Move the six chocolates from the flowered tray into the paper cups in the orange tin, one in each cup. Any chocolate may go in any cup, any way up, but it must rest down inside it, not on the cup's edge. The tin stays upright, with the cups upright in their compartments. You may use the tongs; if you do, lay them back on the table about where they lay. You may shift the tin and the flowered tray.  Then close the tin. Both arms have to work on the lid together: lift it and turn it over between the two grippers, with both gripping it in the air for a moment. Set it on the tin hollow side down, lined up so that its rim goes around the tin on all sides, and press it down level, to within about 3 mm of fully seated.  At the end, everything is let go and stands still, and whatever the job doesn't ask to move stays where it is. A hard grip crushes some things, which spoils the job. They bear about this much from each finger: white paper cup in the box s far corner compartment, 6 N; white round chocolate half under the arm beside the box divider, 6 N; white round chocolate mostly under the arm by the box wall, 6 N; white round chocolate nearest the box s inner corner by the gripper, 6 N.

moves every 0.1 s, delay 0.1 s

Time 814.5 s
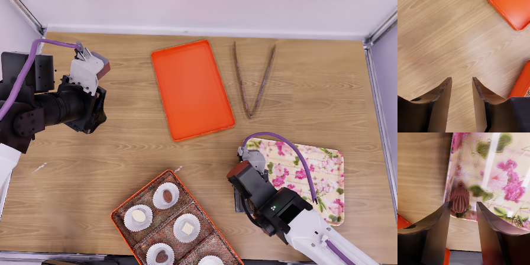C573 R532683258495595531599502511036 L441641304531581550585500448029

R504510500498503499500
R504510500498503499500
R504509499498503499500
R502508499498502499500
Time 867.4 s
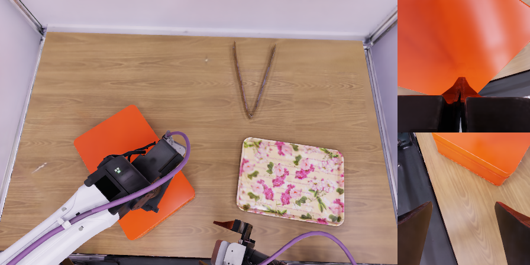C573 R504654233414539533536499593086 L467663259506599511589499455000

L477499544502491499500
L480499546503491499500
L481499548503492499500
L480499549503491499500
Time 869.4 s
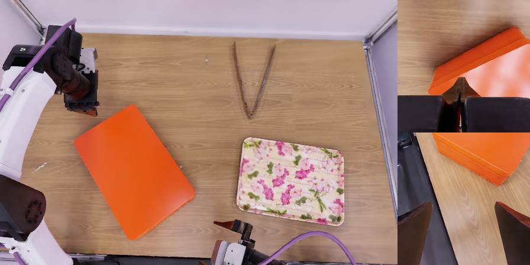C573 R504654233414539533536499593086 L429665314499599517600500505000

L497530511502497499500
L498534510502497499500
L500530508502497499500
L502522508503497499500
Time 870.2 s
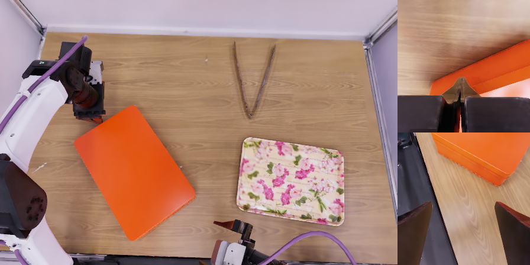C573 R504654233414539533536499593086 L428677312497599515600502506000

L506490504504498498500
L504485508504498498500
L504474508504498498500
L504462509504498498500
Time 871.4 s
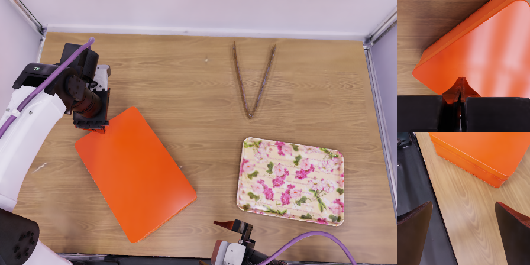C573 R504654233414539533536499593086 L438662298499599514600502495000

L531498472503511498500
L531498473503511497500
L531498473503511497500
L531499473503511497500
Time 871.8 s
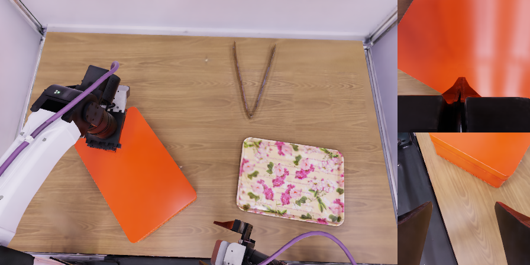C573 R504654233414539533536499593086 L447662286500599512598502482000

L532500472503511497500
L532500471502510497500
L532500471502509496500
L532500471502508496500
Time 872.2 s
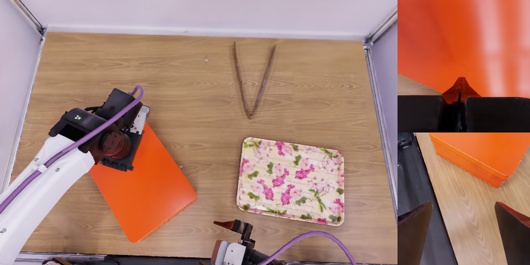C573 R504654233414539533536499593086 L455662274502599512595502468000

L532501470501508496500
L533501469501508496500
L534501469501508496500
L534501468500508497500
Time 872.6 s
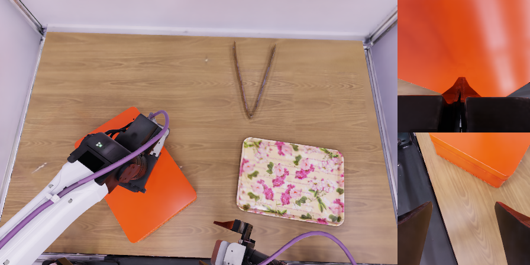C573 R504654233414539533536499593086 L464662263503599511590502456000

L533502469500507497500
L530503472500506497500
L522503479500503497500
L518508486500501497500
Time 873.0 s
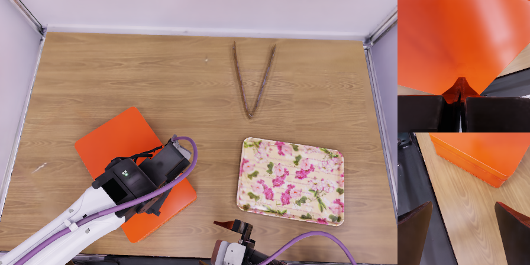C573 R504654233414539533536499593086 L472663253504599509584502445000

L516512492500500496500
L514513495500499496500
L514512498501499496500
L514511501501499496500
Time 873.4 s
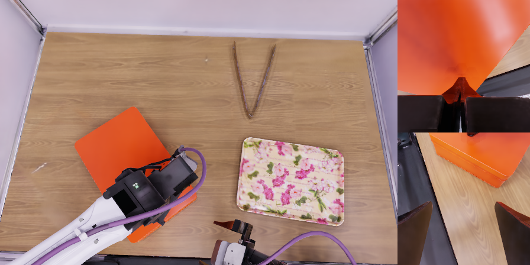C573 R504654233414539533536499593086 L473666250504600509583502444000

L513511503501499496500
L512511503500499496500
L511511503500498497500
L510512502500498497500
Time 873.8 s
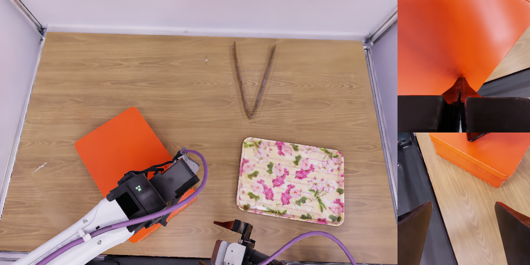C573 R504654233414539533536499593086 L474668250505599510583501444000

L509512502
L509513501
L509512502
L510511502
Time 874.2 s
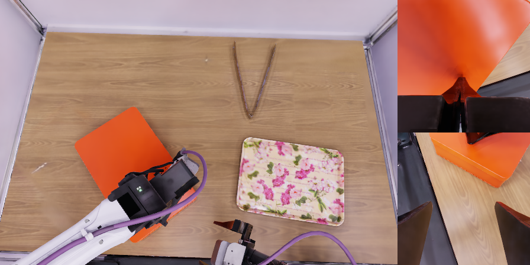C573 R504654233414539533536499593086 L474670250506599511583501444000

L509509502
L509508502
L508508501
L508508501
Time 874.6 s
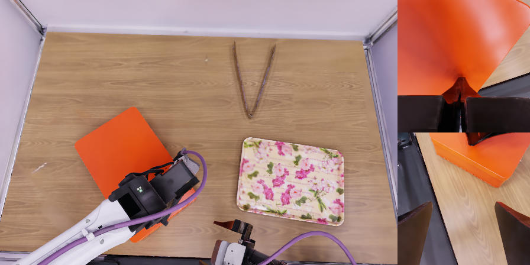C573 R504654233414539533536499593086 L475670251507599511583501444000

L507508501
L506507501
L506507501
L506506501
L506506501
L506506501
L506506501
L506506501
L506506501
L506506501
L506506501
L506493501
L505479501
L498468499502498497540
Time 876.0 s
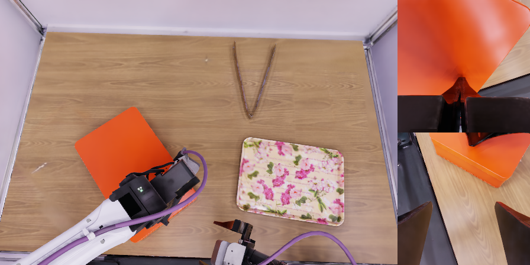C573 R504654233414539533536499593086 L475670251506599511583501445000

L490457498505498495540
L477454495508498493540
L469451495511497492540
L463455494513496492540
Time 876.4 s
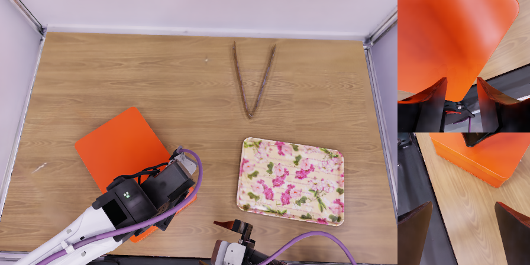C573 R504654233414539533536499593086 L474659250515597518584497445055

L457463494512496495531
L457470495511496497509
L460472497511496497500
L470482498507498500500
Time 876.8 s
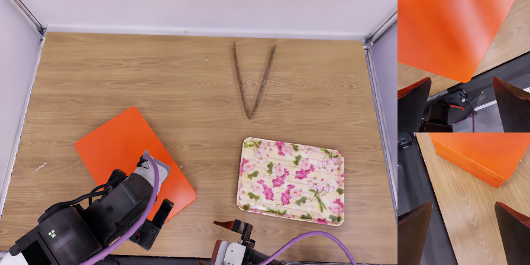C573 R504654233414539533536499593086 L464649247522593530586495449086

L479491499504499502500
L487498500502500504500
L490500502501501504500
L491500502501501504500
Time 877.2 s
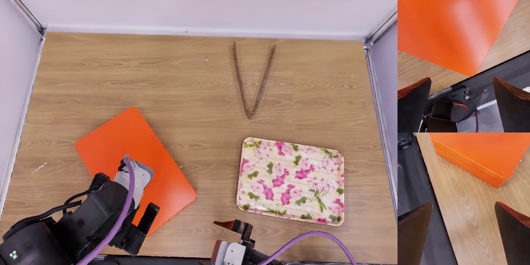C573 R504654233414539533536499593086 L461646246523592533587496450086

L492500502501501503500
L493500502
L495499501
L497499501
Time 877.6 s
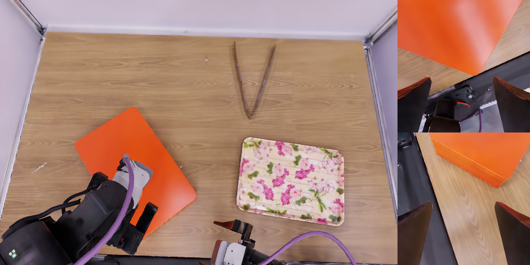C573 R504654233414539533536499593086 L459647247521592533586498450086

hold
hold
hold
hold
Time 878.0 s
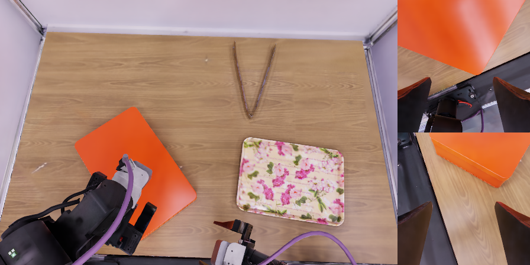C573 R504654233414539533536499593086 L459647247520592533586499449086

hold
hold
hold
hold
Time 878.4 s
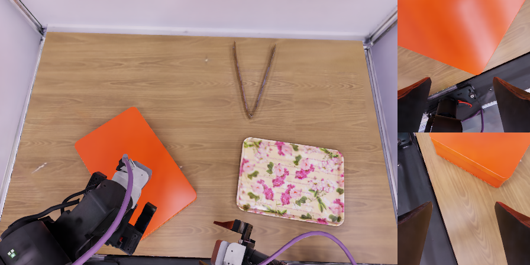C573 R504654233414539533536499593086 L459646247520592533586499449086

hold
hold
hold
hold
